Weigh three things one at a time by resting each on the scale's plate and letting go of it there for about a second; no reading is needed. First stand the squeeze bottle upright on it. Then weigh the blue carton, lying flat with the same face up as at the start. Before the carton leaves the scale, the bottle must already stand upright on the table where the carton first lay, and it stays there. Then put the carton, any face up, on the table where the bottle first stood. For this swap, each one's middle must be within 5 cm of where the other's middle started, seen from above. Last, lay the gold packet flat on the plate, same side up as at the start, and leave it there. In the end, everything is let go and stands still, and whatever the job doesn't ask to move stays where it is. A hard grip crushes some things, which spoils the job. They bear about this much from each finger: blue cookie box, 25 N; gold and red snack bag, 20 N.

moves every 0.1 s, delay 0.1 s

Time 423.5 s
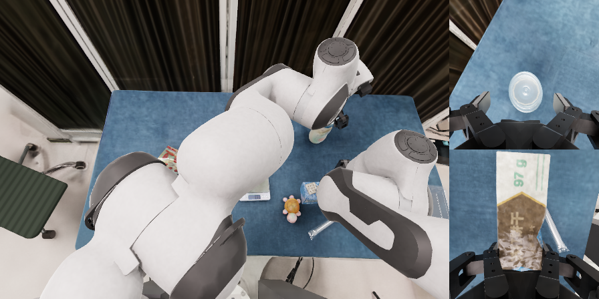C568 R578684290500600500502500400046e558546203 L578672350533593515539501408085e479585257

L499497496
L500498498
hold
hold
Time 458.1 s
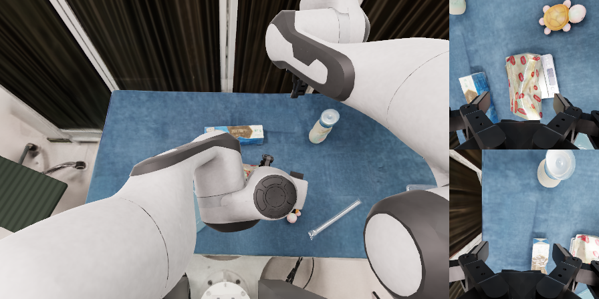C568 R547658365500600500503500400085e558562250 L522679299506594534478535409085e448550223

L495497497
L497498498
L499499500
hold
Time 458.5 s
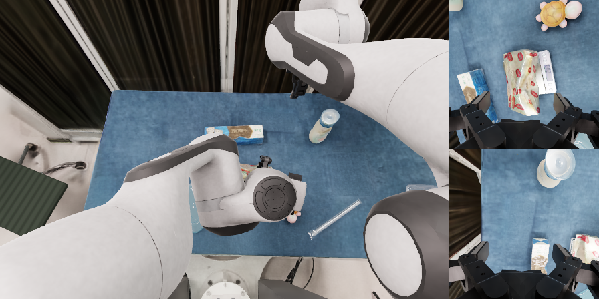C568 R547658365500600500503500400085e558562250 L520678297505594534477534409085e447549221

hold
L502501501
L502501501
L502501501
L502501501
L502501501
L502501501
L502501501
L502501501
L502501501
L502501501
L502501501
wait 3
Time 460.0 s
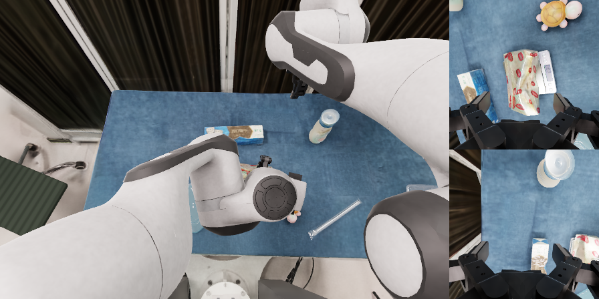C568 R547658365500600500503500400085e558562250 L521678298505594534478534409085e447549221

hold
hold
hold
hold
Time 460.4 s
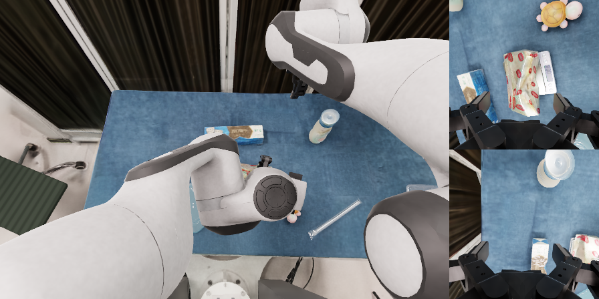C568 R547658365500600500503500400085e558562250 L521679298505594534478534409085e448549222

hold
hold
hold
hold
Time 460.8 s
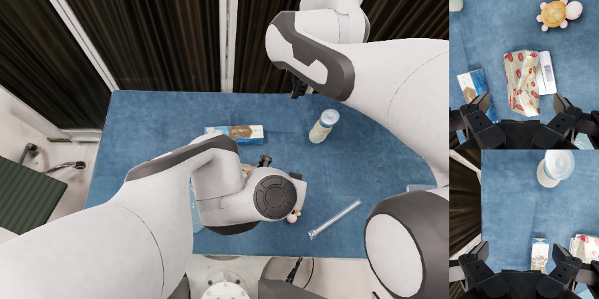C568 R547658365500600500502500400085e558562250 L521679298505594534478534409085e448549222

hold
hold
hold
hold
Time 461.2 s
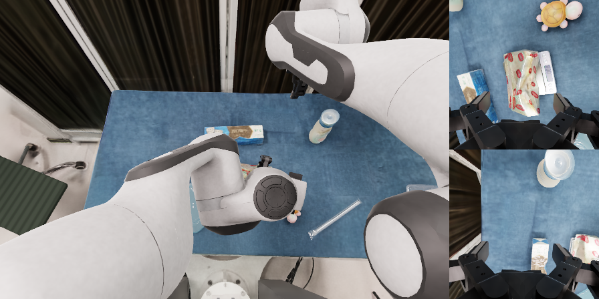C568 R547658365500600500502500400085e558562250 L521679298505594534478534409085e448549222

done
